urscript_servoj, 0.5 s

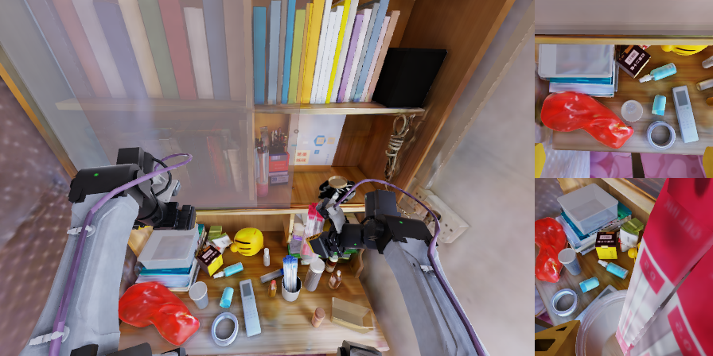R joints -14 63 65 -61 -52 -51, 256 -139 444, 50 69 -53, 80 -60 -2, 53. L joints 13 77 97 -82 5 12, 276 257 475, 47 2 -88, 0 -100 -2, 93. Camera -83 21 872, 82 -5 -57, -4 -100 3
servoj([-0.2405, 1.0940, 1.1407, -1.0724, -0.9026, -0.8875]) # right
rq_move(110) # right
servoj([0.2269, 1.3394, 1.6922, -1.4392, 0.0911, 0.2114]) # left
rq_move(0) # left

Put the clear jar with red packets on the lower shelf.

servoj([-0.1967, 1.3470, 1.7240, -1.1446, -0.6771, -0.4981]) # right
rq_move(127) # right
